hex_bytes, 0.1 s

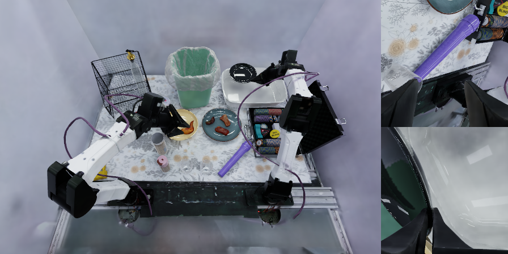R 340 712 715, -39 68 62, 49 73 -48, 4. L -41 645 370, 60 69 40, 65 -71 27, 41. Camera 848, -2 87 50, 100 2 0

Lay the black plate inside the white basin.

7F487D88A7C97D0828FFF8008008008008008008AE
